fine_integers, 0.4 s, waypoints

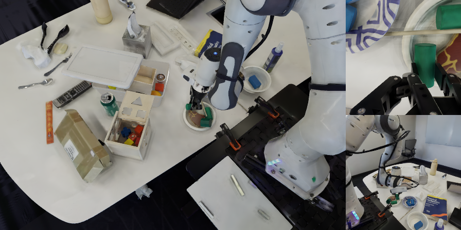R 411 54 38, 7 10 -99, -84 54 0, 29. Camera 60 470 978, 35 -30 -89, -63 -78 1
41085,5437,3792,-14528,26581,896,2884

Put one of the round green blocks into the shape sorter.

41049,5365,9301,-14645,26509,894,22
